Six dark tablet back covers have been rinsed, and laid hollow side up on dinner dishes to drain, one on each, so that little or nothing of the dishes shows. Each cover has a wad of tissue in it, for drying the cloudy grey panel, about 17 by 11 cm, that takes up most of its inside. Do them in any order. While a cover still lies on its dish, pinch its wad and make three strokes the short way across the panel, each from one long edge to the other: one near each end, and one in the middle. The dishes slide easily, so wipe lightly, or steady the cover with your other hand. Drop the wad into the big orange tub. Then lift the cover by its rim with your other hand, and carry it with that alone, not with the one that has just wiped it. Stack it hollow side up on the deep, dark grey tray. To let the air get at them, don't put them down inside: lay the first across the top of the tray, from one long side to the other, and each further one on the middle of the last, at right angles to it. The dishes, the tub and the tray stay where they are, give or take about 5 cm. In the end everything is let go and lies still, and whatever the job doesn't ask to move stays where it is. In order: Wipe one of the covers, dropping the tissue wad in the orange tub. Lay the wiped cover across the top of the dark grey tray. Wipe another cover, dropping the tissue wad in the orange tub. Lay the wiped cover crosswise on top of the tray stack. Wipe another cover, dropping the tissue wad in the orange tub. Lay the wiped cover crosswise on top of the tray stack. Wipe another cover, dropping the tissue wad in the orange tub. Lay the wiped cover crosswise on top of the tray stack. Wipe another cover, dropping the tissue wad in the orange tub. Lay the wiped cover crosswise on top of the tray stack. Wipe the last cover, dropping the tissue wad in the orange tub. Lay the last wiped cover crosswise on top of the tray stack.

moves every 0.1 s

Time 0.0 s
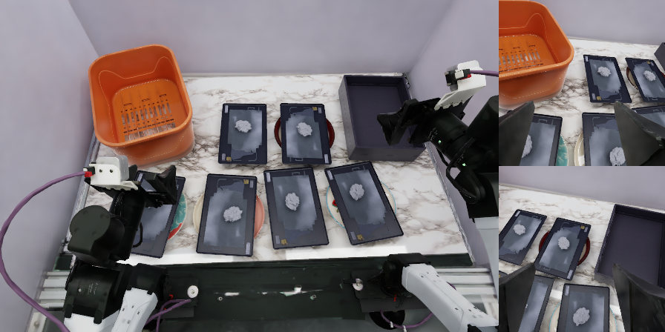C560 R584621356471528592596507528088 L453636330519497598596482481088

R492500500500498500500 L497506502496499501479
R483500500499496500500 L494512504493498502479
R463500501498491499500 L485527508483496505484
R446499501497488499500 L480539511475495507500
R430496502497485498460 L474552514466494508500
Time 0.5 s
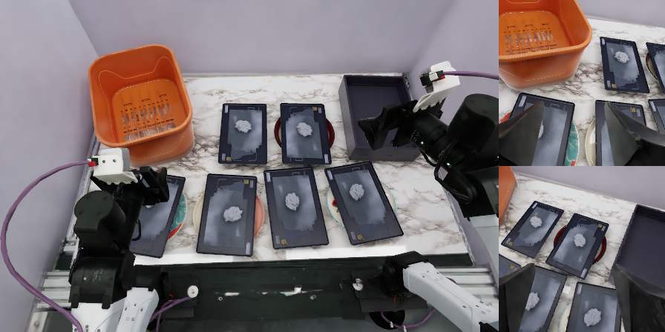C560 R571624356459532586591507541082 L448647334511517598598483492067

R423490503498484499460 L473556514462495508500
R420487504500484499460 L471559514460495506500
R419489504500484500470 L468559514460493505500
R416497504502484501475 L470557512464493504500
R413506506503483502488 L471553511469492504500
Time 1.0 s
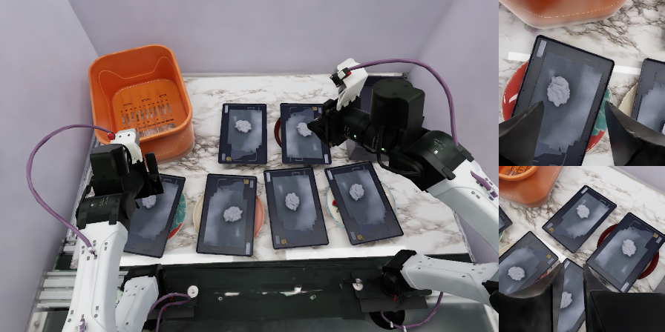C560 R536631357440544567576506564021 L437676341501569573599487511067

R409523507503482502500 L477543508480494504500
R407532508503481503500 L481533507490495504500
R403538507504479504500 L486516507499497504500
R401542505504477504500 L490510506502498504500
R397543503505475504500 L492503505503499504500
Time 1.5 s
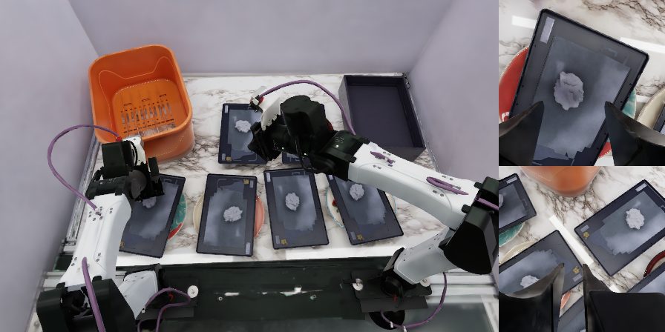C560 R502658359430554547560508580020 L433689342497580560598490517067

R395539503506474505500 L493499505503499503500
R393531503507474507500 L494498505502500503500
R393528503508473507500 L495498503502500503500
R401524501507475507500 L495498502
R409524499507476506500 L495498502501500503500
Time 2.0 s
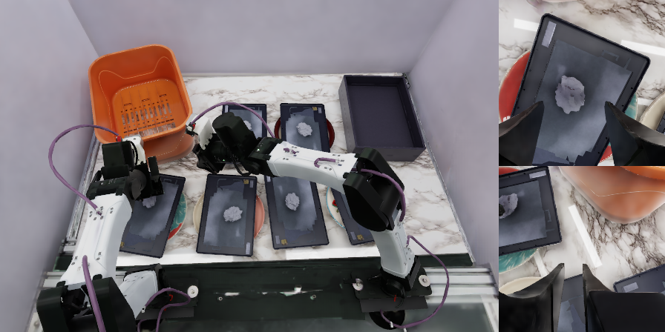C560 R464684362422557525536508593020 L432689343496579561598491517067

R432513497506480505500 L496498502
R451505495505484504500 L497498501
R473494494504489503500 L498499501
R485486495503492503500
R491484495503494503500
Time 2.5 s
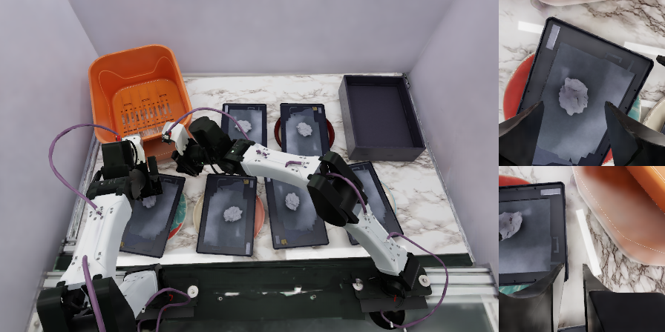C560 R450691363418555517524506597020 L432689343495579562598493517067

R492485495503495503500
R492486496503496503500
R492486496502496503500
R492487496502496503500
R494491496501497503500
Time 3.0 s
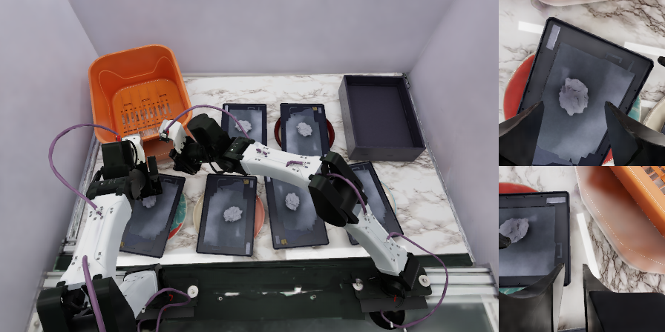C560 R449688362417553515521505598020 L432689343495579562598493517067

R497498497
R500503499
R501503501
R501503501
R501503501
R501503501
R501503501
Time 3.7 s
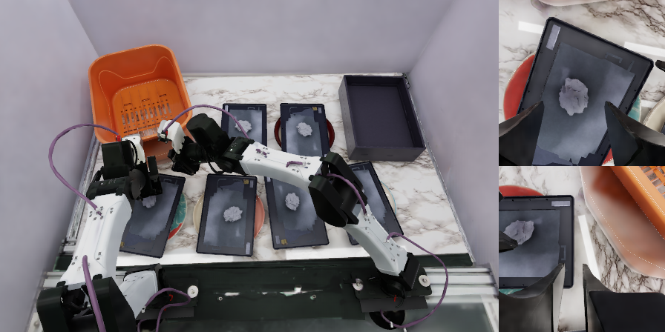C560 R448686361416552514519505598020 L432689343495579562598493517067

R501503501
R501504501
R502504501
R501503501
R501502501
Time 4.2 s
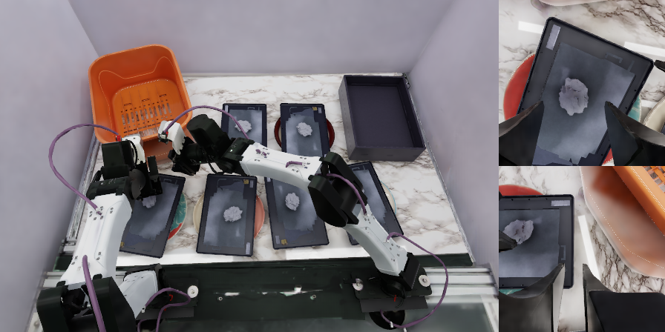C560 R448687361416552514519505598020 L432689343495579562598493517067

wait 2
R501504500 L500502500
R501508500 L499505500
R501516499 L499513499
R500521497 L498520499501500499500
R499526497500500499500 L499527498
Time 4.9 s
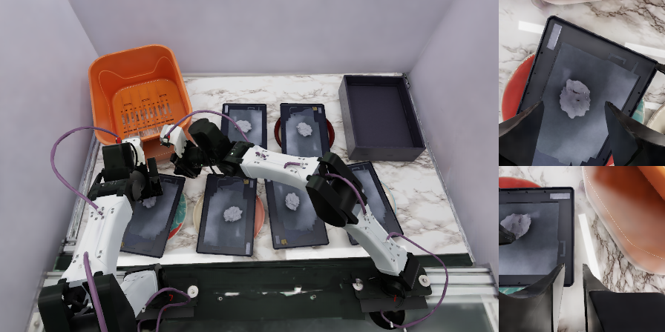C560 R448691361416553513519505598020 L431691343494578562598493518067

R499528497 L499528499
R498524497 L500522502
R498519497 L501517504
R496511498 L501511504503501500500
R495504499 L502509504503501500500
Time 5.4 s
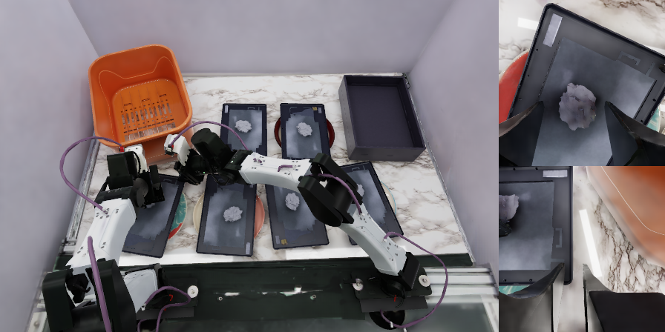C560 R449701360417554513519506598020 L430700342493579561598493519067

R496502499 L502506502
R497503498 L502505501
R498503497 L502504500
R498503497 L503504499
R499503497 L503505498
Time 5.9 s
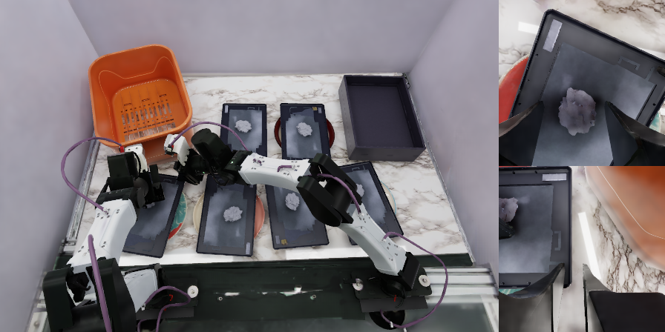C560 R449701361416553513519505598020 L430700343493578563598493519067

R499503497 L503505498
R499503497 L503505498
R499502497 L502502499
R499502498 L502501500
R500503499 L502500501
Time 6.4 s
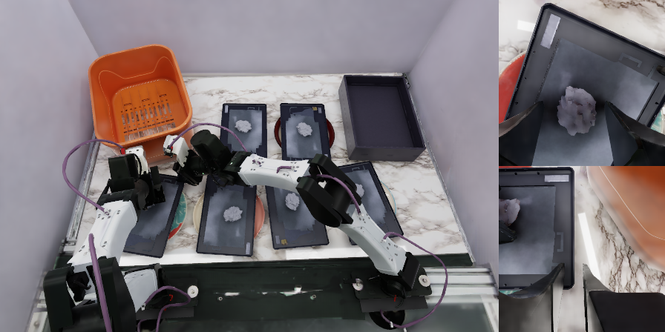C560 R448701360416552514519505598020 L430701343493578562598493519067

R501503500
R501502500
R501502500
R501502500
R501502500
R501502500
R501502500
R501502500
R501502500
R501502500500500500480 L500500500500500500461
R501502500500500500480 L500500500500500500460
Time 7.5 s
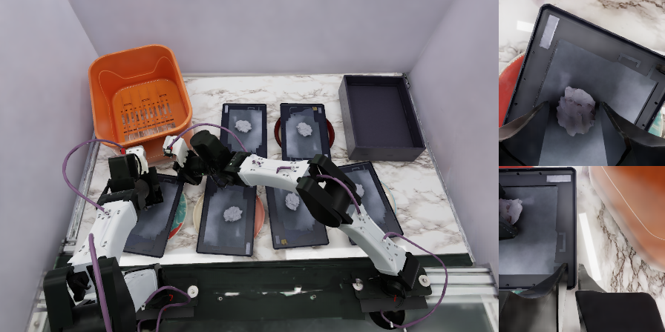C560 R448701360416552513519505598007 L430701343494578562598493519043

R501502501500500500488 L500500500500500500472
R502502501
R502502501
R502502501
R502501501 L500494500500500500506
R502499501 L500488500
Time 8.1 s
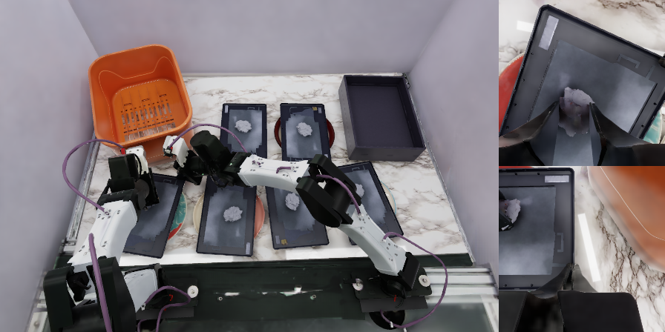C560 R448701360416552514519505598002 L430701343494578562598493519031

L498476496502504501500
L497464492503508501500
L493459485509518502500
L489460478514526503500
L489475468516535502500
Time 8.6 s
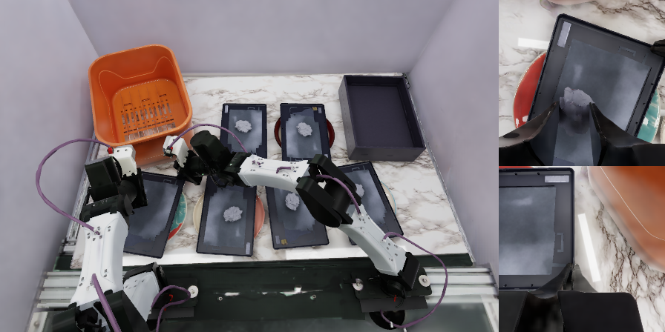C560 R448701360416552514519505598002 L425690338499570571599493508031

L494489462517544502500
L502507461516548499500
L510514465517551496500
L518517477517546495500
L518514485519540495500
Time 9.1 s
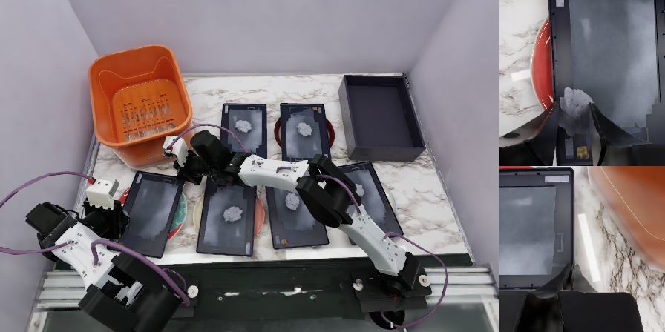C560 R448701360416552514519505598002 L419696323531562572594489469031

L514501495519529499500
L510492502517518502500
L509486506513511504500
L507486506510507502500
L507488505507504499500
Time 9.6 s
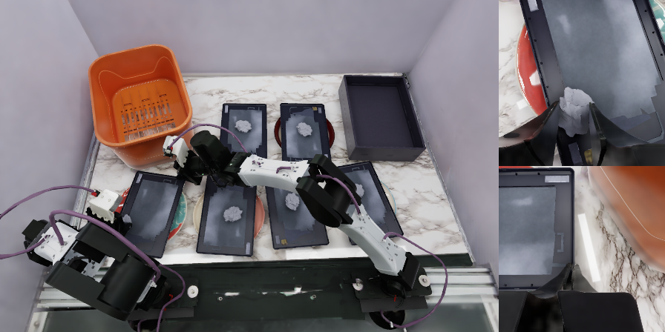C560 R448701360416552514519505598002 L420698321543554572587496451031

L508488504505502497500
L508489503504502496500
L508489503504501496500
L506490503504501497500
L504492502503500498500
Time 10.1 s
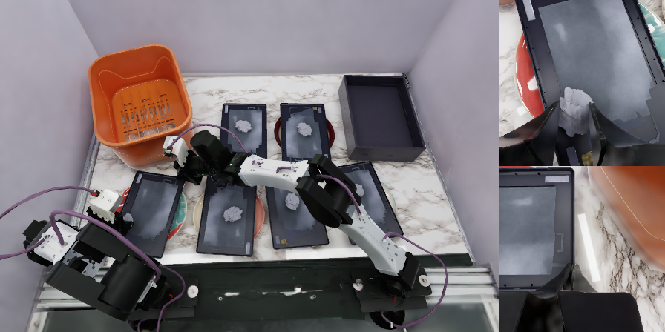C560 R448701360416552514519505598002 L422696322545551573586496450031

L502494501
L501497500
hold
hold
hold
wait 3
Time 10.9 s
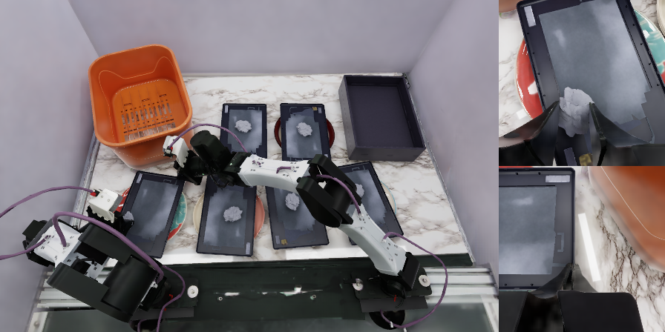C560 R448701360416552513518505598002 L422695322546549574586496449031

L497504501
L495507501500500502500
L494513501500500503505
L494519500
L498522499499500500500
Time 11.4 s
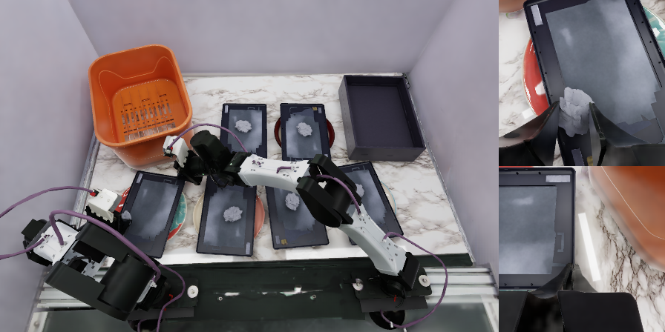C560 R448701360416552513518505598002 L420696323544550575586499449031

L503524497497500498500
L510519495497499497500
L516514494497499496500
L529513491495497494500
L539510489494496493505
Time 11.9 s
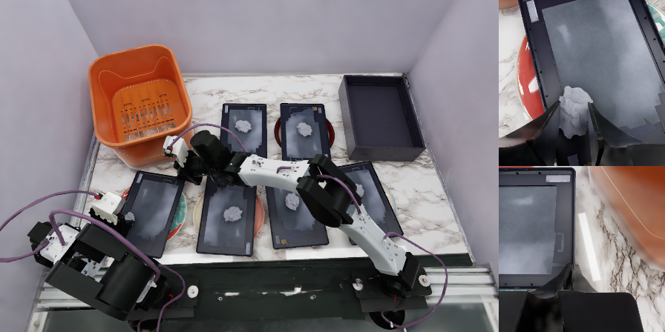C560 R448701360416552513518505598002 L423699323544549576586500450029

L552510486492496491500
L555510485491495490500
L548510486492496493500
L542511487492496494500
L530509487492497494500
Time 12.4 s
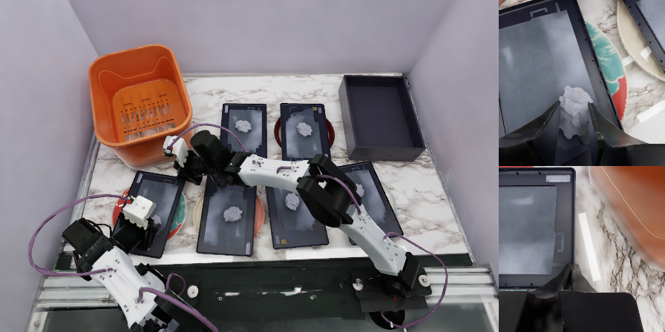C560 R448701360416552513518505598002 L442697320546547575585501447029

L521508488492497495500
L510501491492496495500
L504493494494497498500
L490486505496498501500
L476478516500498505500
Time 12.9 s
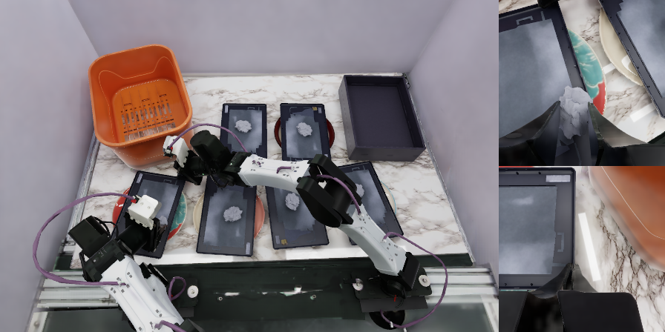C560 R448701360416552513518505598002 L445693319547547574585497448029

L460482529501498506500
L449489538501498506500
L443498542501498506500
L440504544502498507500
L449510536503498508500
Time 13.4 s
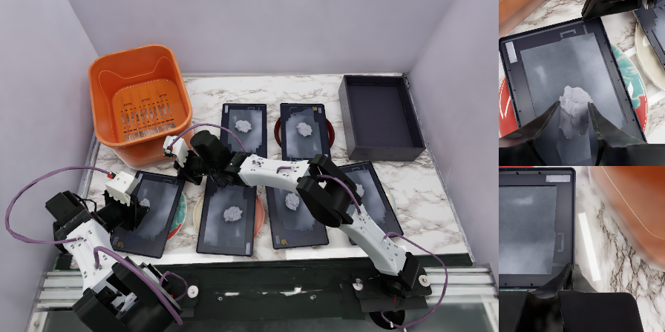C560 R448701360416552513518505598002 L431691331549549572585491448029

L459514528504498509500
L473517517504498508500
L481520510503498507500
L487522505501498505500
L493526500499498503500
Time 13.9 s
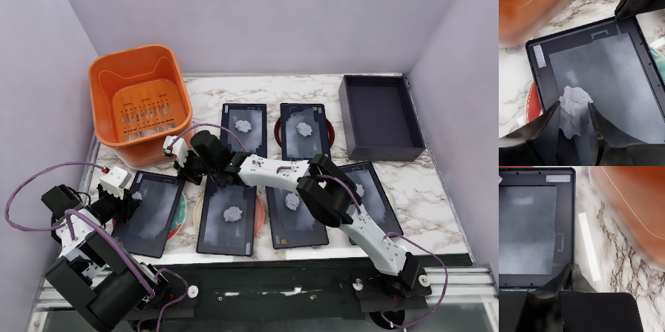C560 R448701360416552513518505598002 L425696337548548573585496448029

L497523497498497501500
L499519496497496501500
L508513495497495500500
L516510494496494500500
L529510491495493499500
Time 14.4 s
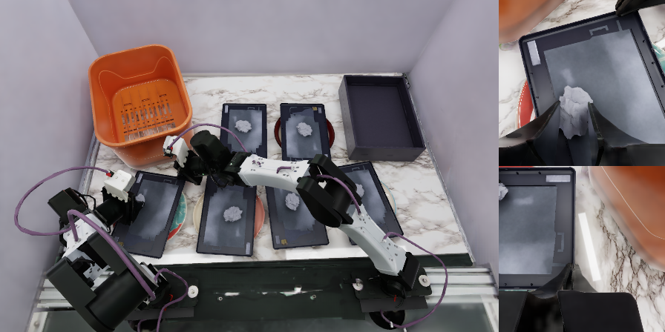C560 R448701360416552513518505598002 L428699336546548574586496449029

L539511489493493498500
L539510489494493498500
L536509490495492499500
L528508491495493500500
L521507492496495500500
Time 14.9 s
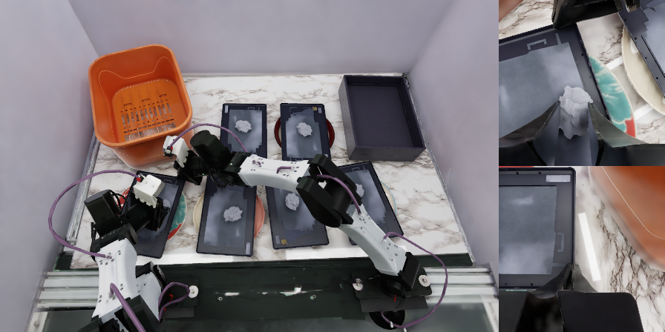C560 R448701360416552513518505598002 L446698333549548572584495446029

L509501494495495500500
L503497493495496500500
L497489498497499501500
L492477507503502503500
L478473522509507504500
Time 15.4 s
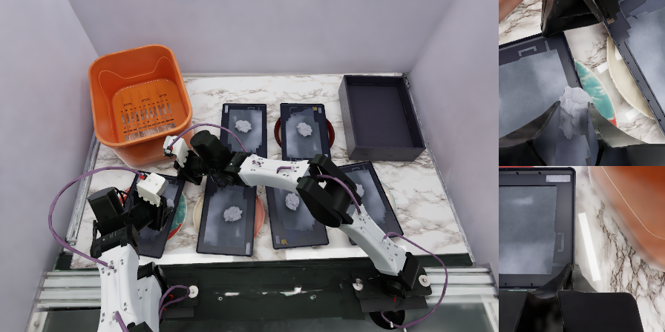C560 R448701360416552513518505598002 L448693332551548571583495445029

L468475532513511503500
L456489538511512501500
L452496542512513501500
L455501541513511502500
L458504537513509504500
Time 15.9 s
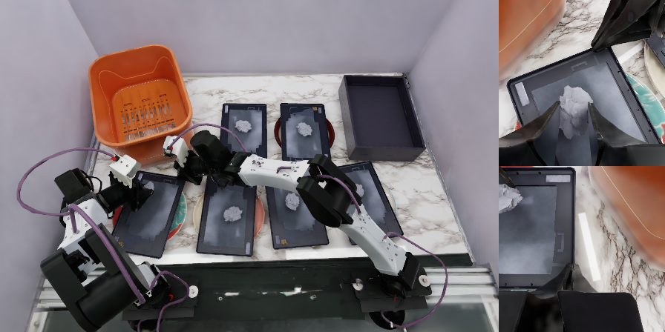C560 R448701360416552513518505598002 L432692345560543568578491438029

L471510526511506504500
L481515517508503504500
L490517508506501504500
L494518505504500503500
L497519501502499502500
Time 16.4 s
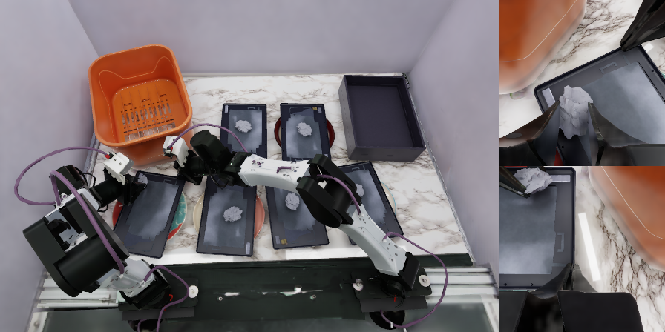C560 R448701360416552513518505598002 L427696350561540569576497435029

L499520499
L505515499500498500500
L510510499500497500500
L522509497499496500500
L532507495498495500500
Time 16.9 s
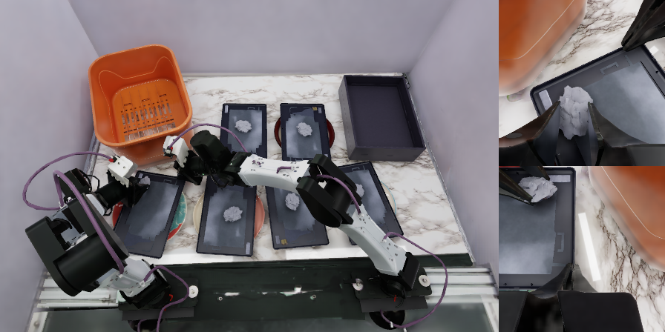C560 R448701360416552513518505598002 L429699350560537570576500435029

L543508492496496498500
L543507491495494498500
L536507491495494498500
L531507490495495499500
L518503490494495499500
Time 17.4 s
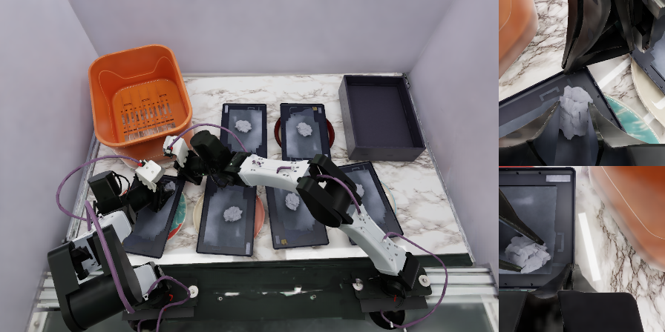C560 R448701360416552513518505598002 L448699346564538567573496432029

L509499491494496499500
L501490494495495500500
L499484495495496501500
L496483502499496502500
L493485507502496504500
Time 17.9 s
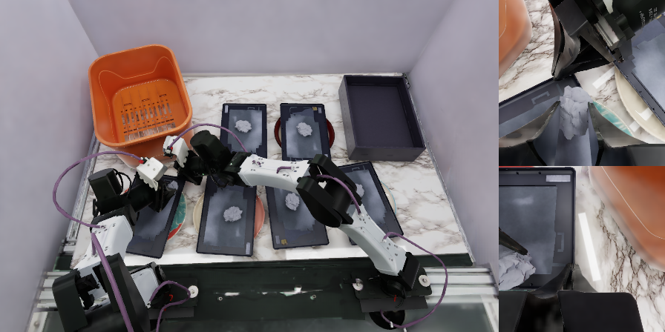C560 R448701360416552513518505598002 L450692344564538567574495433029

L493496506501496503500
L494501504499496502500
L494501505499496503500
L494501505500496503500
L494500505500496503500
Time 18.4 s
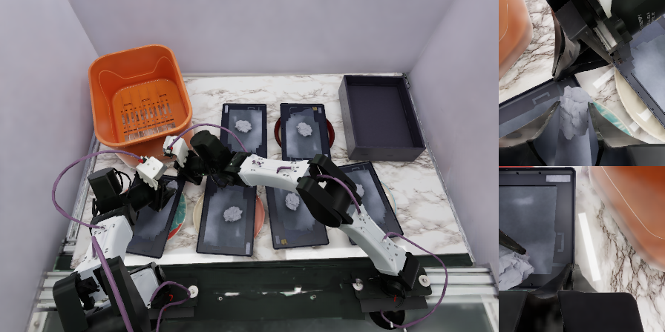C560 R448701360416552513518505598002 L450692344564539567574494433029

L493499506501496503500
L494499505501497502500
L495498505501498502500
L497498504
L498498503
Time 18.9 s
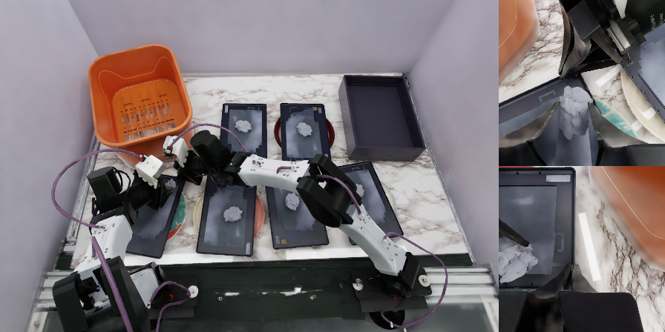C560 R448701360416552513518505598002 L449692345561540569576496435029

hold
hold
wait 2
L501495500
L501489500
L489474500500498500500
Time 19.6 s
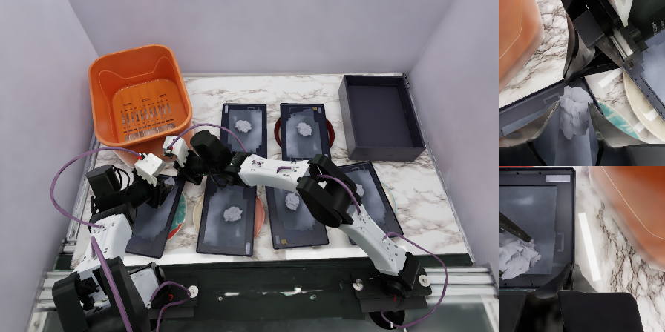C560 R448701360416552513518505598002 L448690346560540569576497435029

L479463498500496499500
L455451498500490499500
L438446497499487497500
L433447502498484496500
L437452507497483494500
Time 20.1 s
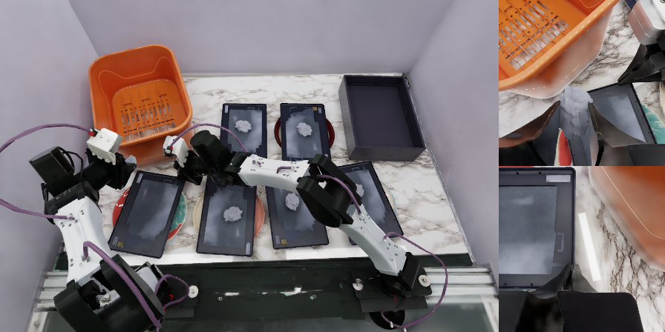C560 R448701360416552513518505598002 L424667352543537582588504452029

L454463518497482493500
L463470527498479492500
L477483540499475492500
L485490552500471494500
L503494565502470496500
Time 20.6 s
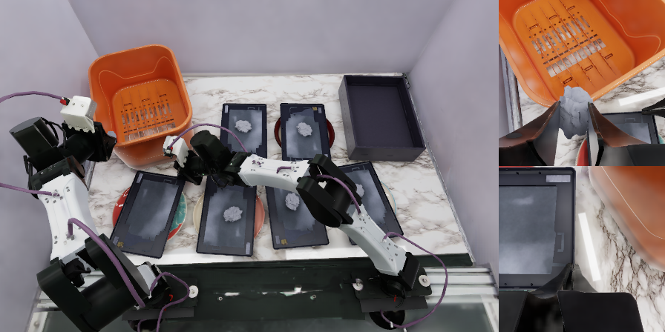C560 R448701360416552513518505598002 L416658366526537589596497473029

L510493573504467498500
L514489572506467500500
L515487567507468501500
L504486547507473501537
L495486531506478501537
